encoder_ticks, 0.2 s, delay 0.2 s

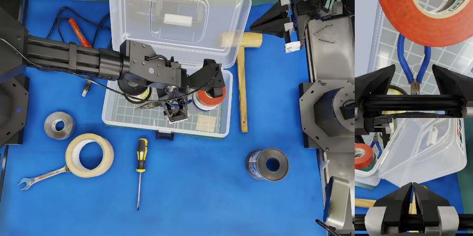R joints -71 -4 56 85 63 -144, 197 -213 134, -8 91 -42, 99 13 9, 0. L joints 3 32 -4 5 58 -13, 41 -11 22, 6 -3 -100, -97 -24 -5, 59. Camera -136 3 669, 19 -5 -98, 1 -100 5
1235,2006,2685,3012,2765,408,0,2084,2418,2005,2110,2705,1897,59

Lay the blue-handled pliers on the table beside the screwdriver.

1235,2006,2685,3012,2765,408,0,2082,2418,2005,2116,2706,1891,17
